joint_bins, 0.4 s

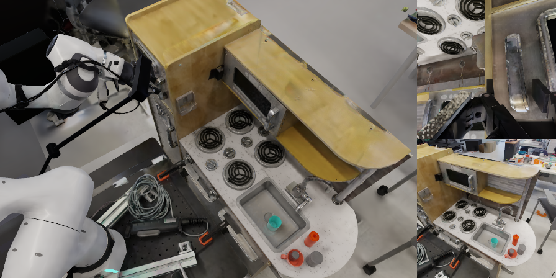R joints -43 -51 103 -141 8 158 79, 400 369 340, 67 -22 -71, 31 95 0, 49. Camera 181 -303 1152, 27 42 -86, 84 -54 0

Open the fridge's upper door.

129 127 128 127 129 130 128 25
